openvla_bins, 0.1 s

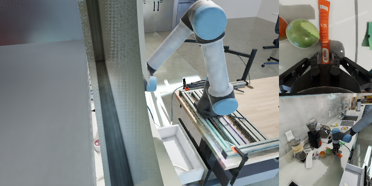R -69 153 1082, 1 81 58, 6 -58 81, 48. Camera 774, 0 -81 -58

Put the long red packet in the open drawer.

128 128 128 127 128 128 91
